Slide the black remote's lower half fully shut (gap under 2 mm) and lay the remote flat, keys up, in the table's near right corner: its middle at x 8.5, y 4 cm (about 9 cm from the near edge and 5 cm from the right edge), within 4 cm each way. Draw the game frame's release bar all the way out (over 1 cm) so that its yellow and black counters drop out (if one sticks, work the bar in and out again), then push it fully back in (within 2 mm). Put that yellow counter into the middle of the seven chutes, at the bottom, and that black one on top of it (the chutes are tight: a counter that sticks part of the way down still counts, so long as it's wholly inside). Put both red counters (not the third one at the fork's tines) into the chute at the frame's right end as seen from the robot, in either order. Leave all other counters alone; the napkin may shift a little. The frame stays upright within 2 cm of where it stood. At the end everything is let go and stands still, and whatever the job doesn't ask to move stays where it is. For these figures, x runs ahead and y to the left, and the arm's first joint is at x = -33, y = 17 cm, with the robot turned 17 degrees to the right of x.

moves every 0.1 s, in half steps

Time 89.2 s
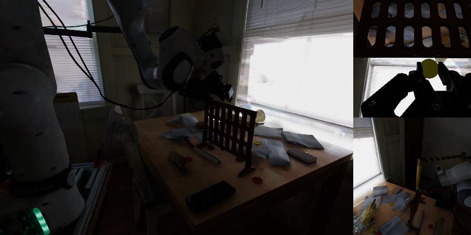C518 R551540426564564542445500583031e439438355

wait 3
R499504499
R499506499500500503490
R499510499
R499512499
R501512501
R506510503
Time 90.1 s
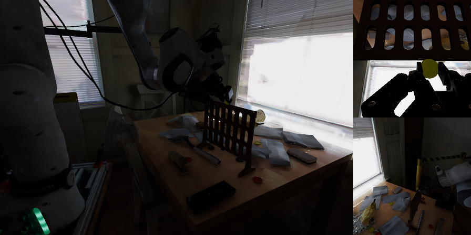C518 R551541426564565542445500583031e440438356

R507508504
R509506505
R504508501
R499508499500500503490
R497508497
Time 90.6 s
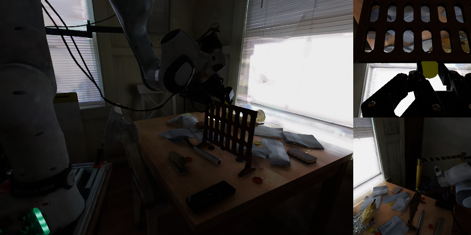C518 R552542427563565542445500583031e441439356

R497506497
R497506497
R497506497
R497506497
R497506497
R497506497
R497506497
R498506496
R498506496
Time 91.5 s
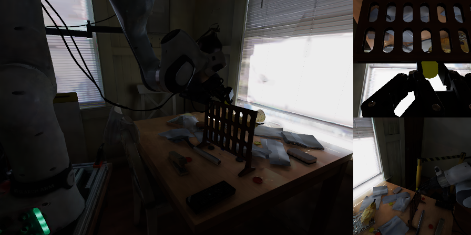C518 R552542427563565543444499583031e441439356

R498506496
R498506496
R498506496
R498506496499500501515
R498506496499500501515
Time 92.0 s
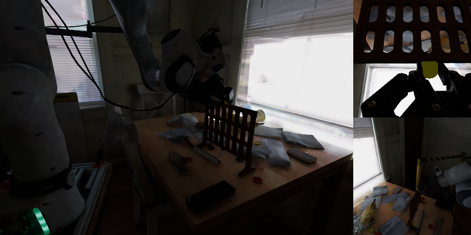C518 R552543427563565543445499583035e441439356

R498506496499500501514
R500500497500500500505
hold
hold
hold
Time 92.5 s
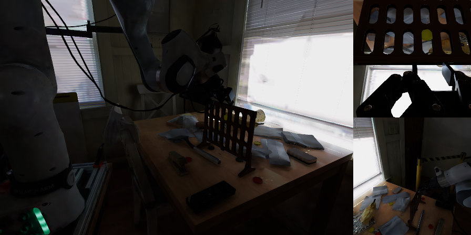C518 R552543426562566542445499583045e442439356

hold
hold
hold
hold
hold
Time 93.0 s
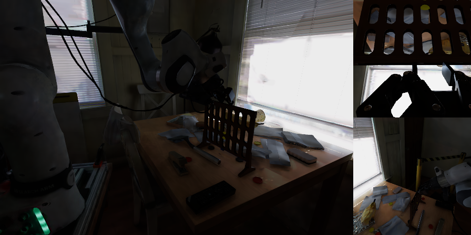C518 R552543426562566542445499583045e442439356

hold
hold
hold
R497498503
R497498503
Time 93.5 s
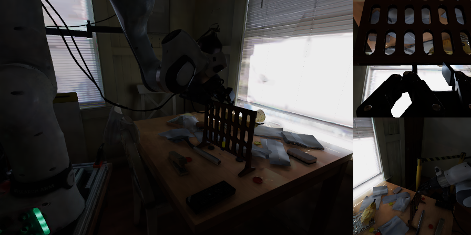C518 R552543426563566542445499583045e442439356

R497498503
R497498503
R497498503
R497498503
R497498503
R497498503
R497498503
R510466518
R525434532500500497500
R544436553
R561448566
R570470577
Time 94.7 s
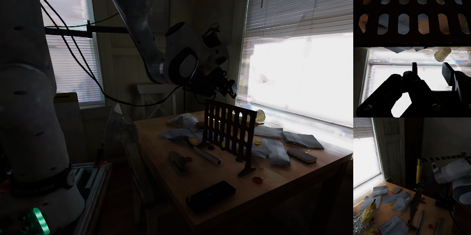C518 R556536432563565543445498584045e441439357

R560488565
R554508559488498513500
R547518553477496525500
R537514554471494533500
R530508556470492538500
